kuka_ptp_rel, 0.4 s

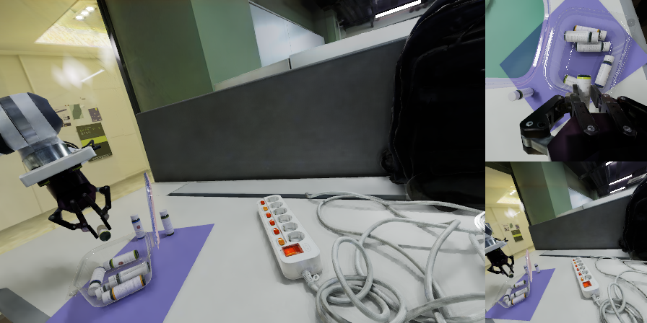R joints 12 22 29 -129 -38 132 0, 405 272 109, 7 -35 -94, -92 33 -19, 23. Camera 150 -324 323, 82 52 -23, 48 -85 -22

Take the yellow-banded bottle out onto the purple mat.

PTP_REL {A1 1.47, A2 3.99, A3 2.44, A4 5.38, A5 -0.09, A6 -2.22, A7 -8.93}
GRIP(0.0)
